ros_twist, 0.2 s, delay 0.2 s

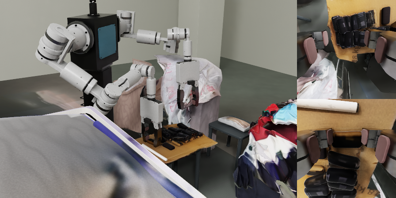R 368 -34 23, 0 0 -100, -88 48 0, 73. L 539 174 209, 8 -6 -100, -64 -77 0, 102. Camera 951 -1673 940, -32 88 -34, 94 34 0

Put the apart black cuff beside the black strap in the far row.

right_twist: {linear: {x: 0.019, y: -0.027, z: 0.087}, angular: {x: 0.00, y: 0.00, z: 0.00}}
right_gripper: {position: 0.072}
left_twist: {linear: {x: 0.000, y: 0.000, z: 0.000}, angular: {x: 0.00, y: 0.00, z: 0.00}}
left_gripper: {position: 0.101}
